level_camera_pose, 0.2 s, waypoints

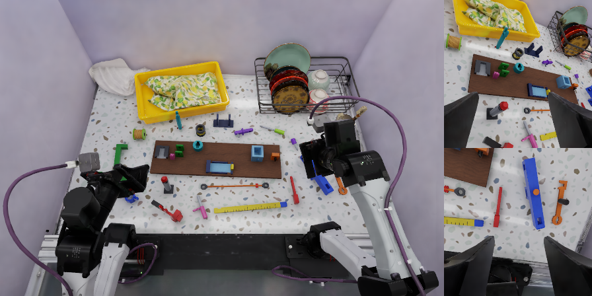R 292 749 362, 0 83 56, 96 -15 23, 60. L -248 709 327, 19 19 96, 88 -47 -8, 85. Camera 966, 0 87 49, 100 -1 0
R573687340500583556596485523060 L438677332519519596588453492085

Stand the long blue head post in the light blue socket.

R579699348505596529592484536049
